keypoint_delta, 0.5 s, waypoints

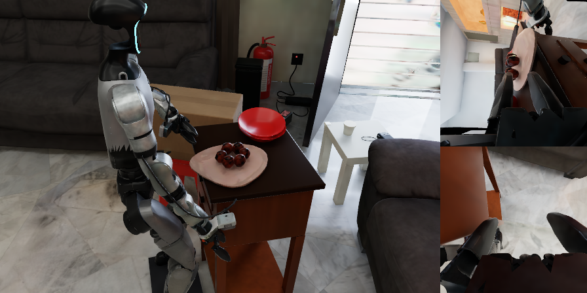R 16 929 708, 57 82 -8, 13 -19 -97, 78. L -89 711 1003, 65 18 -74, -19 98 8, 24. Camera 1509, 0 60 80, 100 0 0

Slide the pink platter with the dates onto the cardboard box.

R500500500 L487530482489491485489482489
